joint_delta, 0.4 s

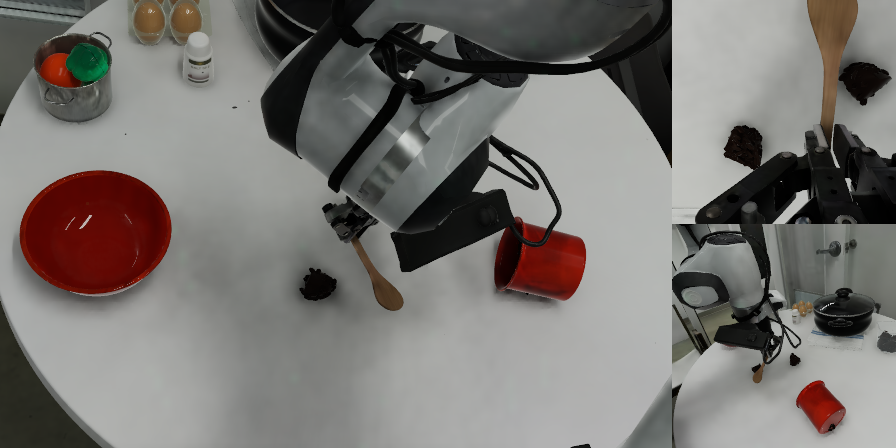R joints -13 52 14 -122 33 183 -63, 532 3 73, 15 15 -98, -43 90 7, 9. Camera 1 197 862, 55 -18 -81, -10 -98 15

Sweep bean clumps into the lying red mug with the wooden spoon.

R853545226611652339999491
